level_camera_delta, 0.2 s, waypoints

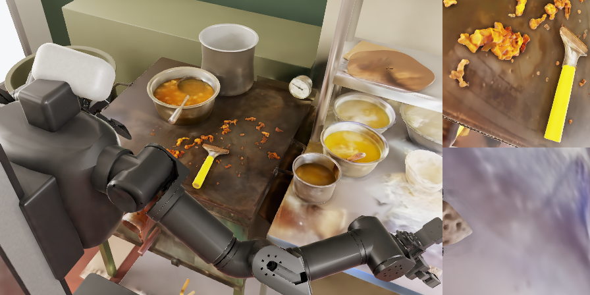R 589 990 585, 69 70 19, 26 0 -97, 46. L -288 933 997, 70 71 3, 4 0 -100, 92. Camera 1006, 1 68 74, 100 -2 0

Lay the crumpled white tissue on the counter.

R501500500500500500493 L500500500500500500499
